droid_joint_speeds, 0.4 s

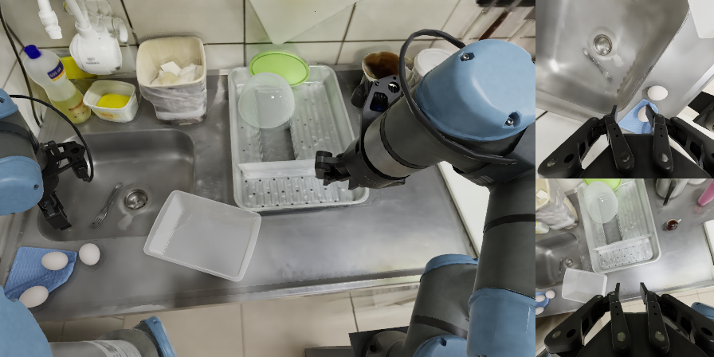R joints -34 -52 -124 -82 79 67, 308 -175 420, 28 5 -96, -20 -97 -11, 40. L joints -63 -88 -129 -58 99 86, 376 397 213, -15 10 -98, -86 -51 7, 56. Camera 72 0 871, 48 -10 -87, -10 -99 6

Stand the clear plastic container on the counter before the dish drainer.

[0.33, -0.39, -0.22, 0.52, 0.23, 0.57, 0.54, 0.48, 0.74, -0.41, -0.20, 0.10, 1.21, 0.36]
